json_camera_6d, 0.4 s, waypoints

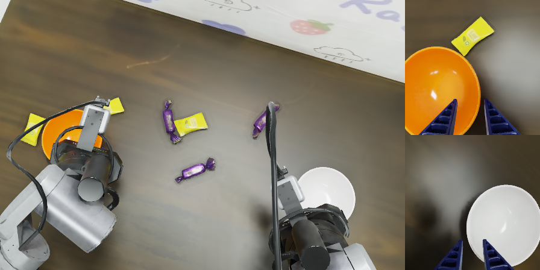R 180 140 900, 4 -21 98, 89 -44 -13, 24. L -207 24 963, -6 -31 95, 95 27 15, 32. Camera 1009, 0 -23 -97
{"right": {"position": [0.180, 0.140, 0.900], "rotation": [-0.460, -0.871, -0.175, 0.887, -0.443, -0.129], "gripper": 0.024}, "left": {"position": [-0.207, 0.024, 0.963], "rotation": [0.301, -0.912, -0.278, 0.952, 0.269, 0.149], "gripper": 0.032}}

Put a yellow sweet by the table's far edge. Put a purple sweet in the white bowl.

{"right": {"position": [0.180, 0.140, 0.900], "rotation": [-0.460, -0.870, -0.175, 0.887, -0.443, -0.130], "gripper": 0.024}, "left": {"position": [-0.266, -0.019, 0.925], "rotation": [0.007, -0.956, -0.293, 1.000, -0.001, 0.027], "gripper": 0.096}}
